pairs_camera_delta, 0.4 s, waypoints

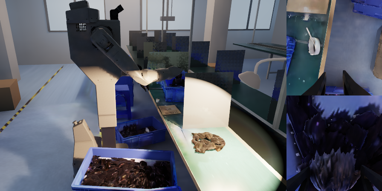R 347 -76 2105, 15 65 74, 95 10 -28, 73. L 34 -50 1994, 38 92 -2, -91 37 -19, 24. Base. Camera 751, 0 -94 -34

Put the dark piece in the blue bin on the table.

R: position x=+2 y=+6 z=+2 rotation rx=-0.4 ry=+0.2 rz=+0.5 grip=-4 | L: position x=+0 y=+0 z=+1 rotation rx=+0.1 ry=+0.0 rz=+0.0 grip=+1 | base forward=-1 left=+0 turn_left=+0.0
